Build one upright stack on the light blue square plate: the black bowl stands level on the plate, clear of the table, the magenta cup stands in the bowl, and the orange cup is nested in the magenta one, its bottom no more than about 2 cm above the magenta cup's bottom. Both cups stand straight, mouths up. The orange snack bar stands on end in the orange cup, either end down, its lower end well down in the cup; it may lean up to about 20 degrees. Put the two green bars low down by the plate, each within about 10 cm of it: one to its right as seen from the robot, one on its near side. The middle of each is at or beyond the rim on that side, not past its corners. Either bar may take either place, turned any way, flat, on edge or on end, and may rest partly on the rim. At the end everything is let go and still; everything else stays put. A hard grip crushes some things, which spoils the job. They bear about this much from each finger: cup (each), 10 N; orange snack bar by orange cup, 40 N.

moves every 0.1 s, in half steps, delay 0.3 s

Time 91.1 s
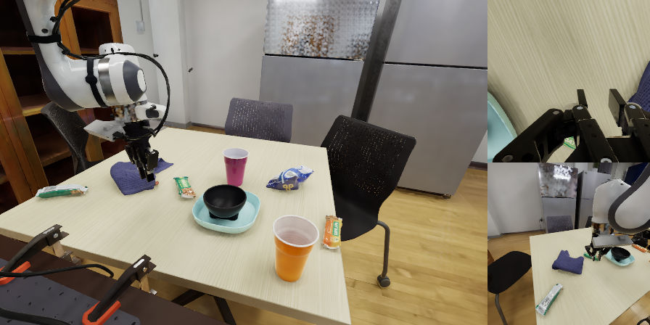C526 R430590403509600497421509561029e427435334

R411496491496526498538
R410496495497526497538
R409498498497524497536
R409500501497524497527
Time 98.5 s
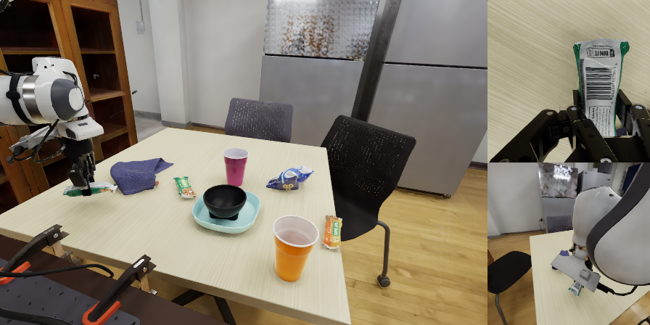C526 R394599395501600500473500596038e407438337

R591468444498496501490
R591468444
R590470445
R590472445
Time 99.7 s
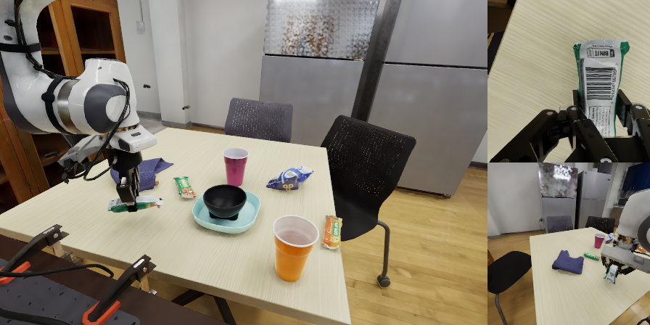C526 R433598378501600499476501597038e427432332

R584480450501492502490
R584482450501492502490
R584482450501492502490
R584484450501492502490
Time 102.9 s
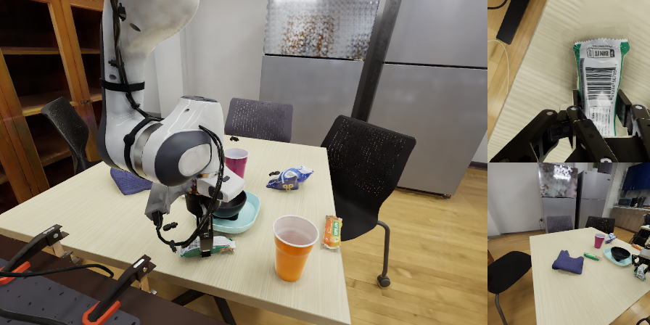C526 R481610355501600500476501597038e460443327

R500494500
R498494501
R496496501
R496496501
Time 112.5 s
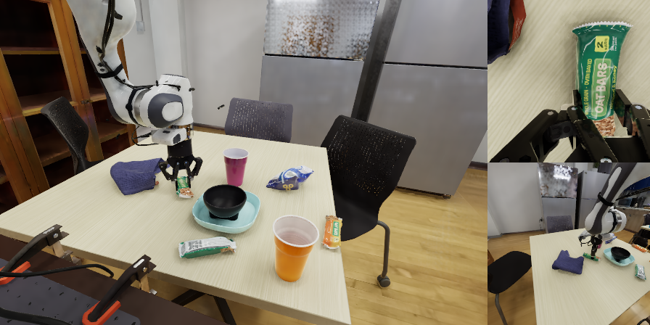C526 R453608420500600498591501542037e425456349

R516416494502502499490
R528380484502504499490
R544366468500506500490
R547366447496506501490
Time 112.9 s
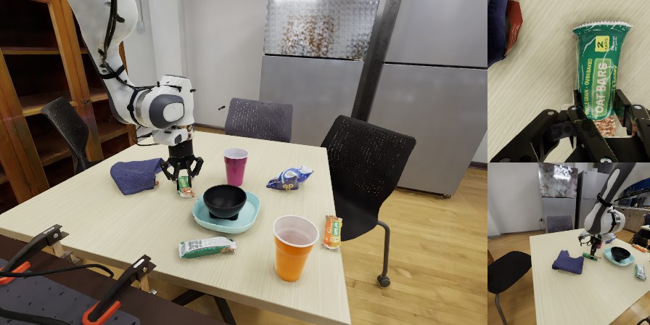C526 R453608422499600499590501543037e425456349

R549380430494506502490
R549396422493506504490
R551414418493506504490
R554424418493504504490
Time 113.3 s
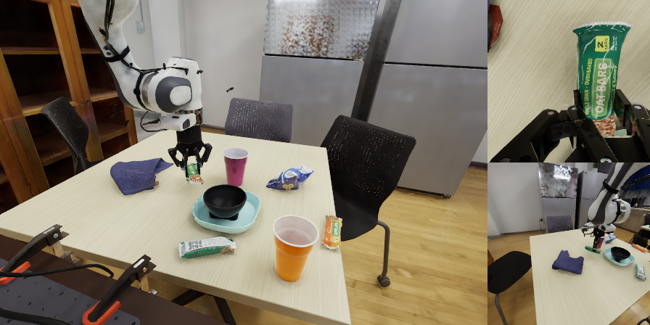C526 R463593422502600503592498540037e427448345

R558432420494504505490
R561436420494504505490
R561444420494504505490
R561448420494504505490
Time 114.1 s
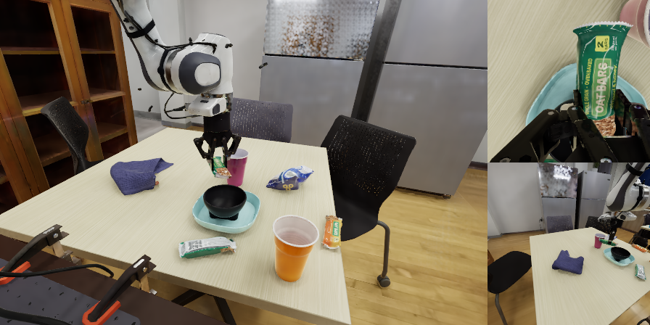C526 R487583408502600501594497535037e434439337

R557474428497506505490
R557478431498506507490
R555488435498506507490
R557496437498506507490
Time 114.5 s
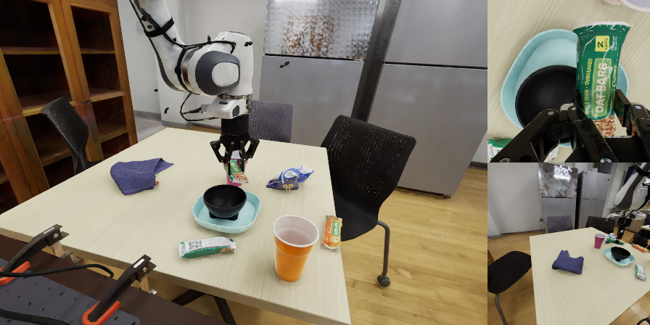C526 R499582401503600501594497533037e440439335

R556508440497506505490
R559516445497504505490
R558528454498504504490
R559534461498506504490
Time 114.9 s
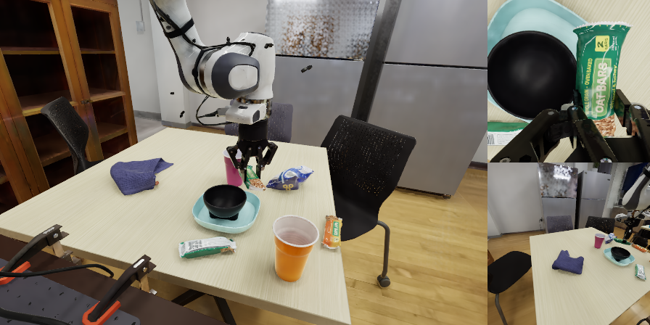C526 R510583392502600501595498530037e445440334

R555544466498506504490
R554550471
R544558478500504503490
R537558485
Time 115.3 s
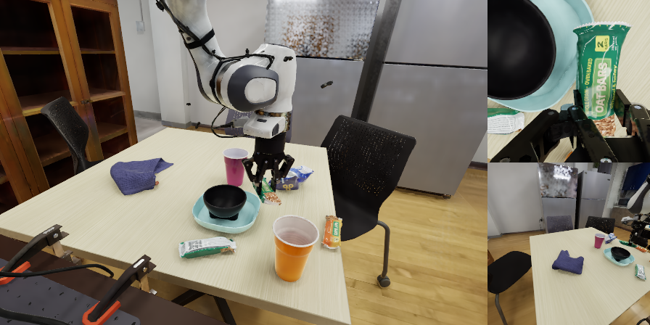C526 R520590385501600499596500528037e451445334

R523544493503504500490
R516536500
R507526505
R504518505500502500490
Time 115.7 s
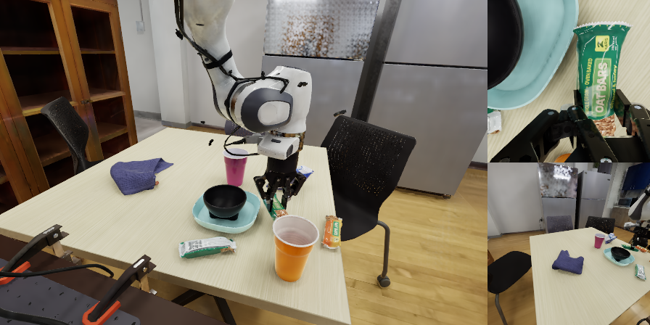C526 R526600380500600499597501526037e457452336

R504514505
R503504503
R501502504
R501500504
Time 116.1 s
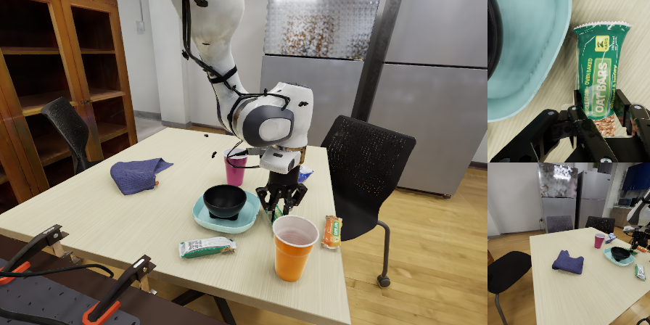C526 R527606380500600499597501526037e460457338

R500500503
R500502503
R498506501503504500490
R498506501
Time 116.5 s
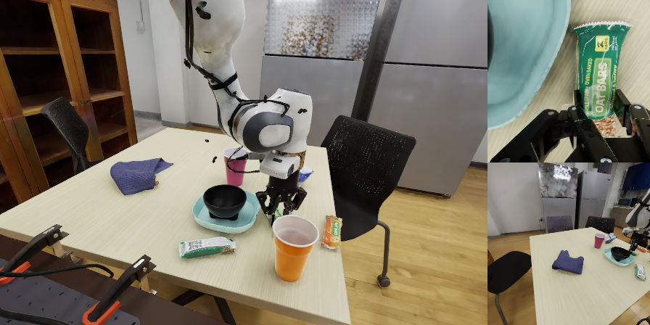C526 R528609381500600499597501526037e460459339

R498506501
R497504500
R497504500
R497504500
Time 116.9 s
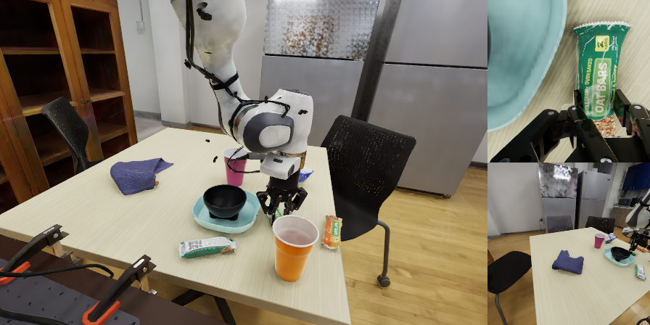C526 R528609381500600500597501524037e461459338

R497504500
R497504500
R497504500
R497504500
R496504498
R496504498
R496504498
R496504498
R496504498500500500523
R496504498500500500523
R496504498500500500523
R497502497500500500517
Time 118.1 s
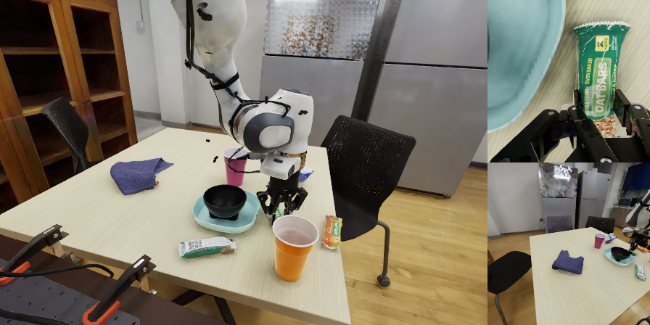C526 R528609381500600500597500524037e461459338

R498464501498502501509
R500426506500506503500
R492402525501514510500
R477388538500520516500
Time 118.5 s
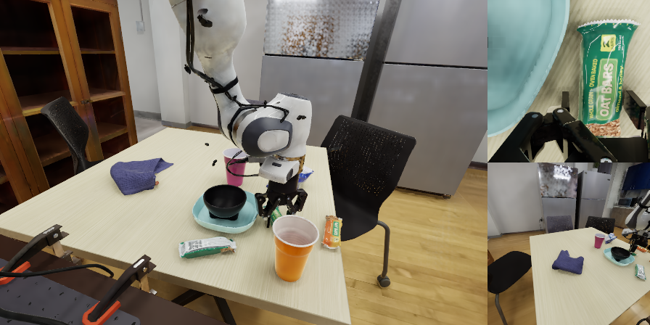C526 R527611381500600500597500524059e461460338

R463394555498526520500
R455406564495526519500
R453422568494526518470
R453432568494526518470
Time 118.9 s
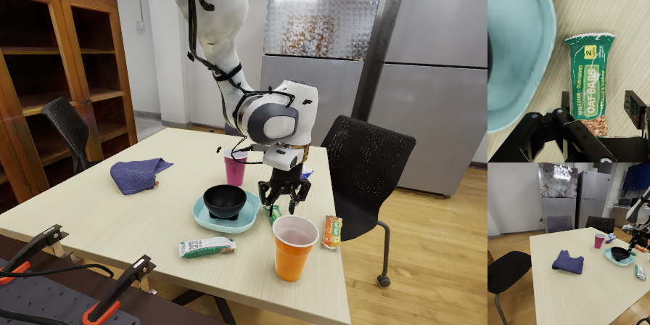C526 R529602385497600502598502520059e460457337

R457436567494526518473
R459436566494526518482
R463436568493528516491
R464438569493528516500
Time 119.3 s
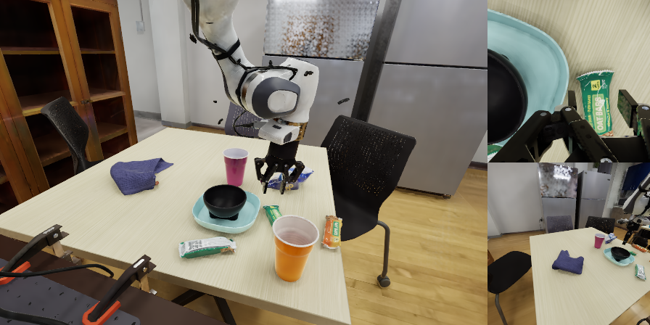C526 R523592398488599504599511509038e457454338

R464442569493526516500
R464444572493526516500
R464450572493526516500
R464454572493526516500
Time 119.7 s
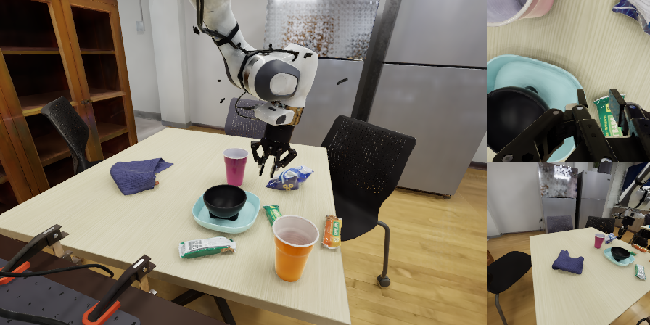C526 R518584410481598506598519498029e456454339

R471468553492520512500
R472476547492520512500
R472482542490520513500
R471482540490520513500
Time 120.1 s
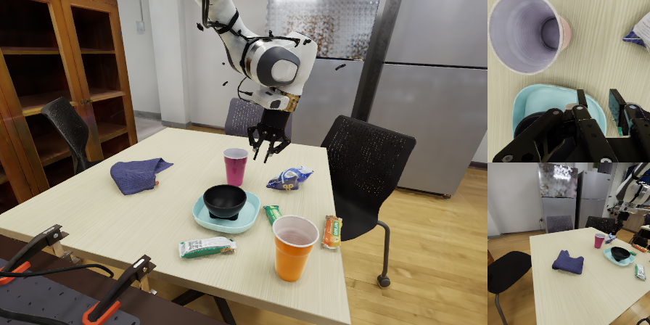C526 R514577421475596509596526489029e456456340

R474484535492518512500
R478490526492516509500
R479496518492514509500
R479500512492514509500
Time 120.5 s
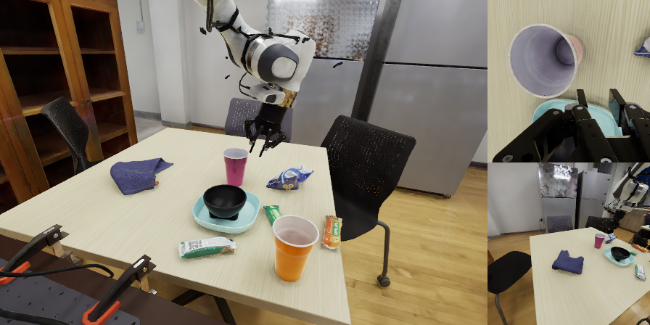C526 R511576426471595510594530483029e456459341

R479502510492512509500
R479500510492512509500
R481500508492512509500
R482498507492512509500
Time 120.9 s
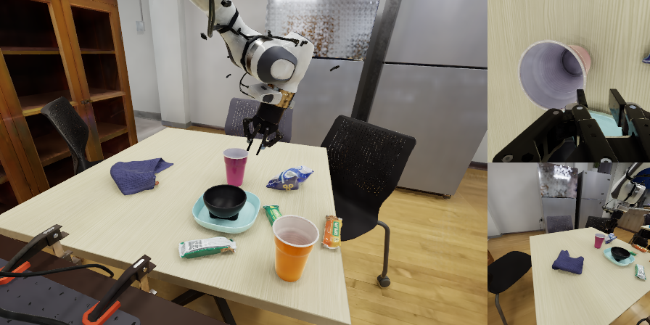C526 R509577430469594512592533478029e456462342

R486494502494510508500
R489490499492508506500
R489488496494506505500
R489486496493506504500
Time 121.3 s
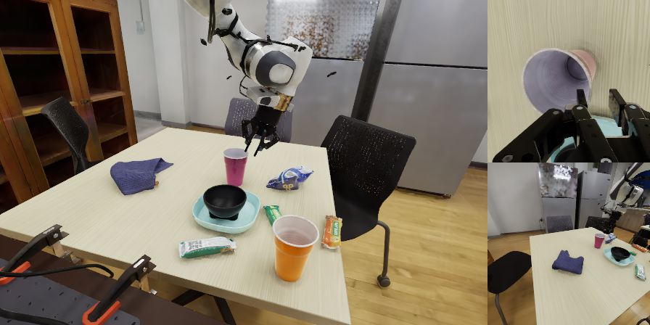C526 R508579432467594512590535475029e457464343

R489486496493506504500
R490486495493506504500
R490488495493504504500
R495490494
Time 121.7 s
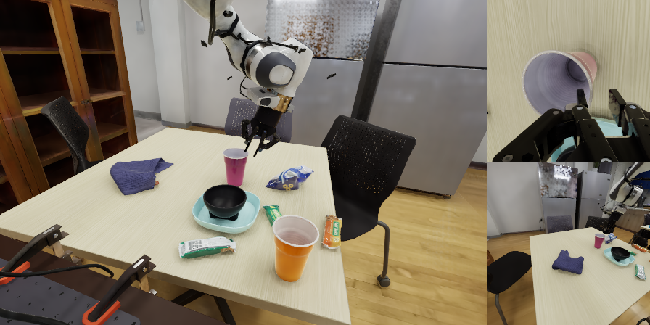C526 R508579433467593513590535474029e457465343

R499494493
R502498493
R504500492
R502500493
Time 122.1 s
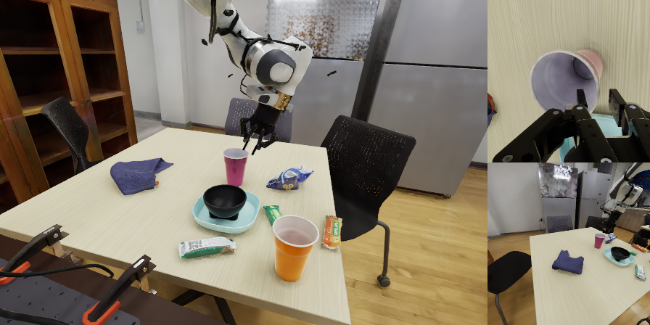C526 R506578433465593512588537471029e457465343

R502500496
hold
hold
hold
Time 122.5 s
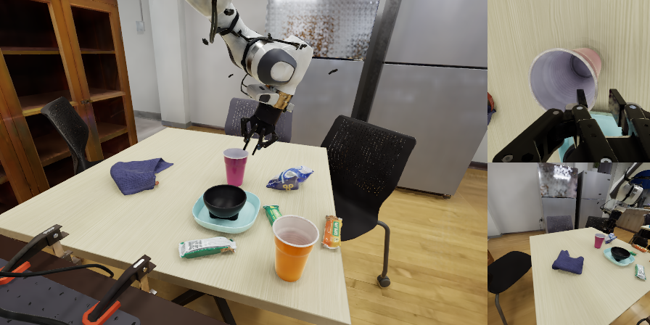C526 R507578432465593511588536471029e457465343

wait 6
R496514501
R494528505
R490542506
R486554509
R488556510
R490552516
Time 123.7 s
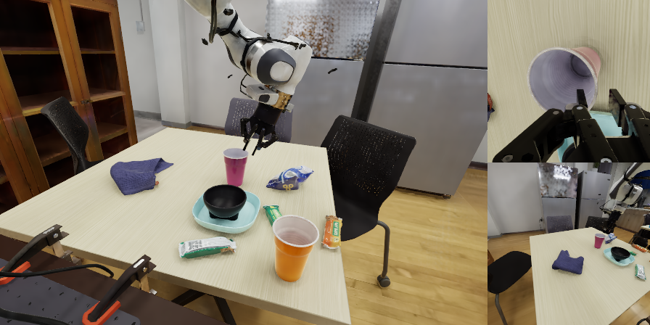C526 R506578432466593510589536471029e457465344

R498538520506502498500
R502526521506502498500
R505516522509502498479
R508512522509502498479
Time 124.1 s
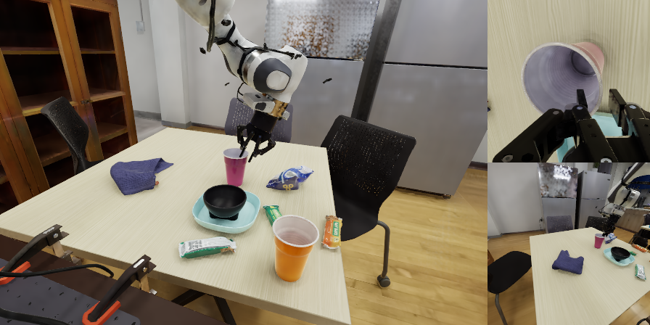C526 R504584430465593507589536471029e456468345

R508512522509502498482
R507512520507502499491
R504512517507502499500
R503510513
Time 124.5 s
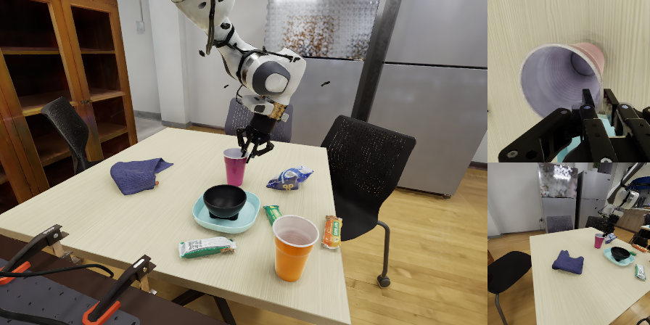C526 R504585431465593507589536471013e456468345

R499506508505502506500
R492500506506500510500
R487496506507498515500
R481492503506498516500
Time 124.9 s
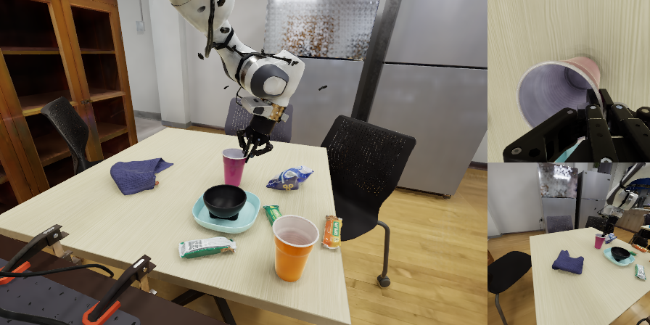C526 R504587433466594510589535471009e456469345

R476486502504496517500
R470480502502496514500
R467474501502494512500
R464468501499494508500
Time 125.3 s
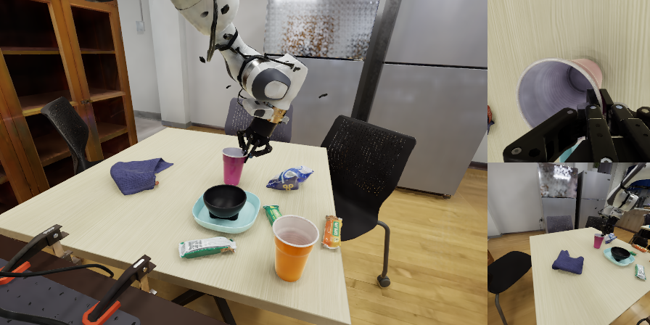C526 R503587435462591514586540470009e458471345

R465460498498494504500
R465452493497494503500
R468440490494496500500
R469432485493496498500
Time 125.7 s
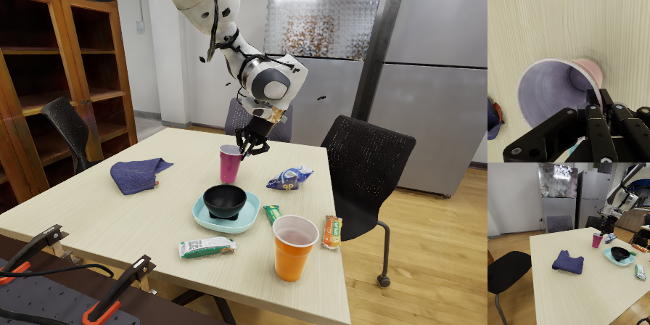C526 R500586437459590515585544471009e458471344

R474420472492486496500
R476414460492476496500
R483420430490464495500
R488430405490456495500
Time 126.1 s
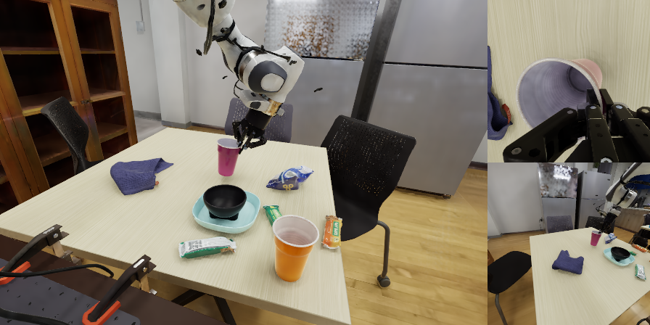C526 R498580440460590517586544474009e457468344

R492446381490452495500
R491456371490452495500
R489460366492450496500
R486462365492450496500
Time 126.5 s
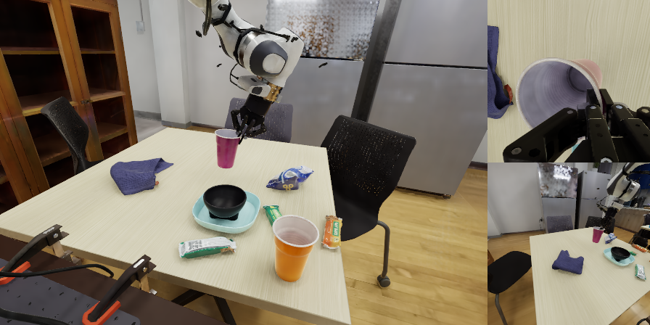C526 R498570435461592509591540489009e455461342

R483462365493450495500
R482462364493450495500
R482464364493450495500
R483466365493450495500
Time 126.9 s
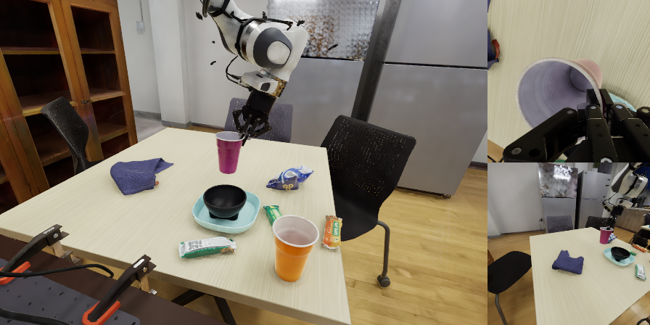C526 R500568424463593501593537506009e454454340

R484480372495450494500
R485494382498450494500
R484518404498464494500
R484530422497478497500
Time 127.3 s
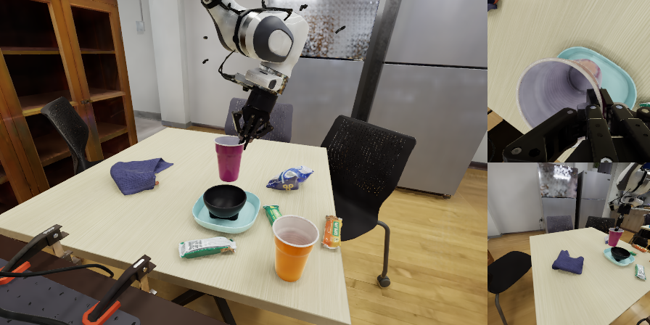C526 R500566407466594490589535530009e452446335

R485528439497486497500
R490526454497490497500
R492520465497492497500
R494520471497494497500
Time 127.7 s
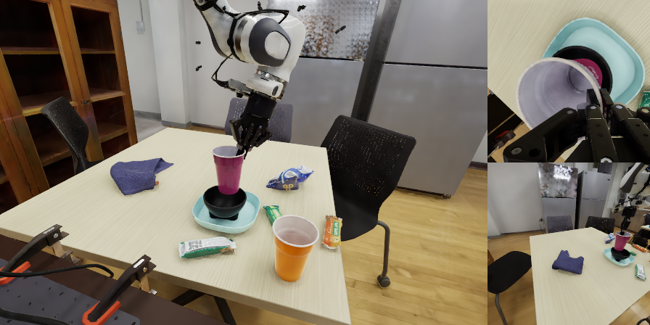C526 R499571399468594487585534541009e451443333

R493518477496494498500
R492514478496494498500
R493514480496494498500
R493512482
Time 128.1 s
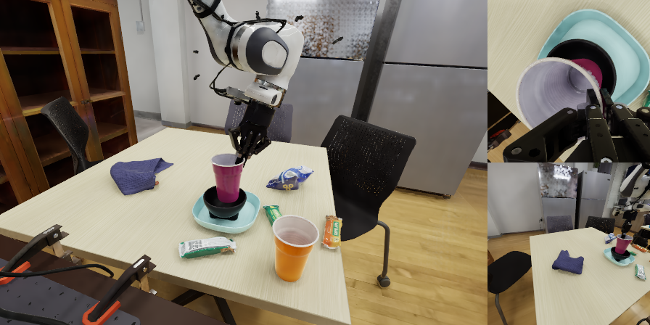C526 R499574397469594486585534541009e451443334

R494514484
R494514484
R496510485
R496504485
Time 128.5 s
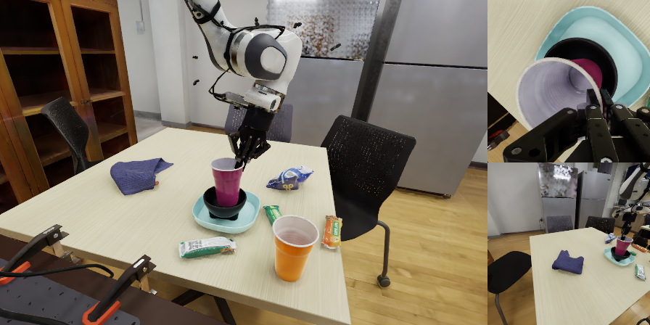C526 R499577396469594485585534541009e451445334

R496498485
R495496488
R495494488
R495494488
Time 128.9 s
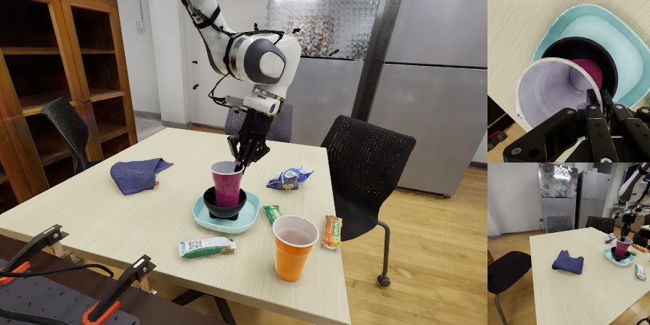C526 R499579396470594485585534541009e452445335

R495494488
R497494487
R497494487
R498494488
R498492491
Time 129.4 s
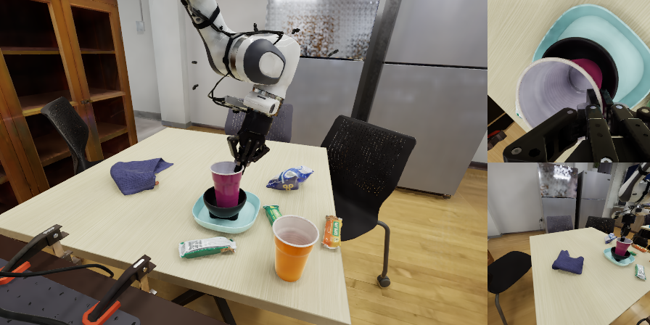C526 R499579396470594485584534543009e451445335

R499492493
R499494496
R499496498
hold
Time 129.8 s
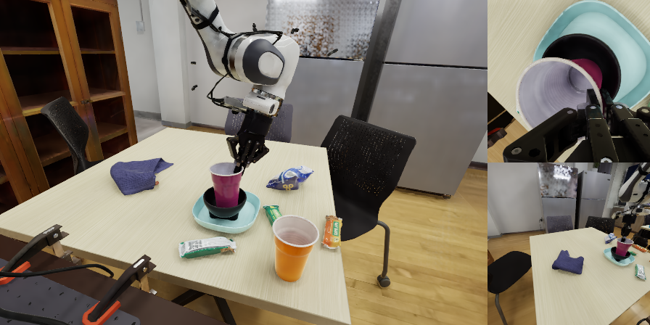C526 R498579394470594484584534543009e451445335

hold
hold
hold
R500510503505502503500
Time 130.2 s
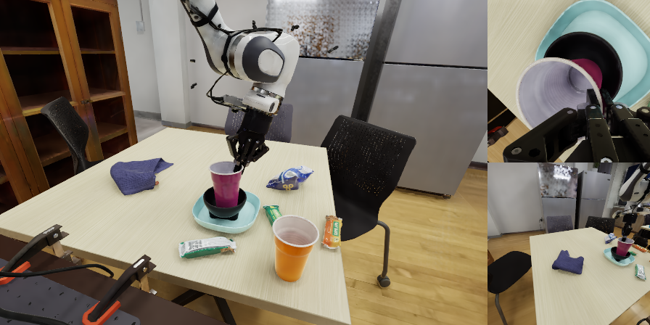C526 R498578394470594484584534543009e451444335

R497516505508502506500
R495524507512502508500
R495528510515502511500
R498528513513502510500
R500528513509504508500
R502522514507504505500
R500520516507504505500
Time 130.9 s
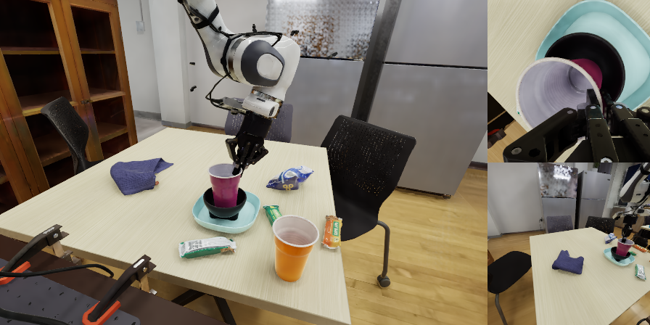C526 R497580393469594486583534545009e451444334

R499516517507502505518
R500514516507504505518
R500514513505504506515
R502514512504504505507
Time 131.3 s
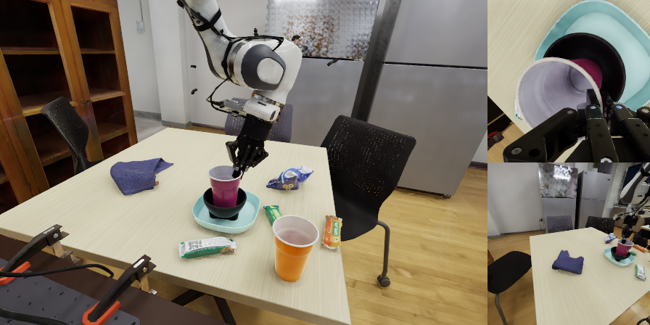C526 R497581393468594487582534545010e452445334

R513484512504504505500
R526450515
R544430502501510502500
R551418483497514503500
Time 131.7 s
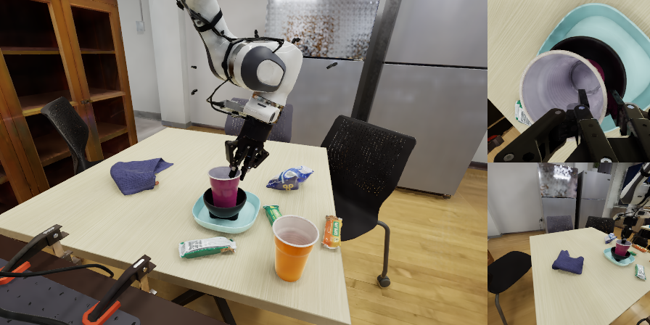C526 R497582394467594489582535545027e453445334

R554432452495518504500
R553450432493520504500
R549468422493520504500
R543480417491520505500
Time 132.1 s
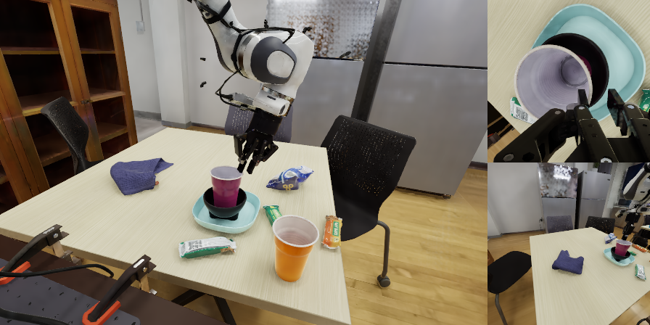C526 R504576394467594492584533543027e454444332

R538484415492518506500
R537482417494518505500
R537480417494516505500
R538478418497516505500
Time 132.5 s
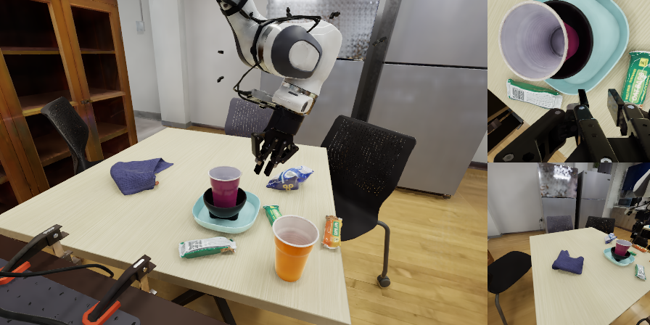C526 R515573384467594494588533535027e457442329

R537476419497516505500
R537476419497516505500
R537476419497516505500
R538476421497514505500
